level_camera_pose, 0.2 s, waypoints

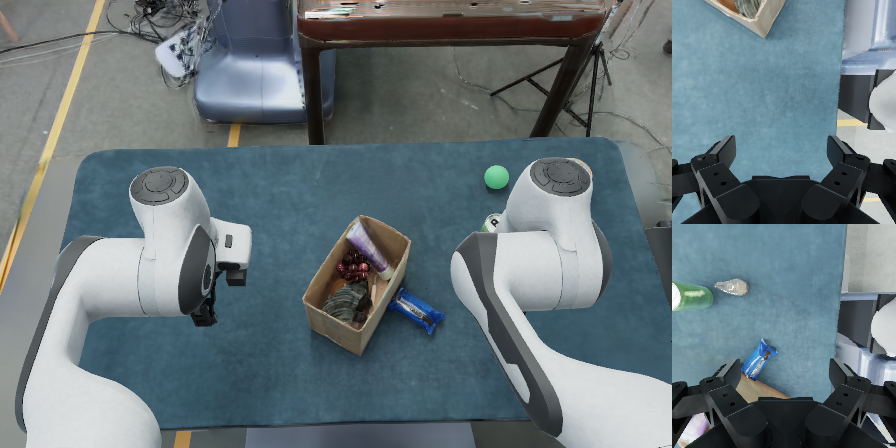R 269 862 355, 3 100 -3, 3 -3 -100, 85. L -221 869 349, -1 100 -3, 1 -3 -100, 85. Camera 1166, -1 87 49, 100 1 0
R567716339503600497503497400085 L445717337499600497501497400085

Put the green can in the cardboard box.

R568717342503600498500498400085
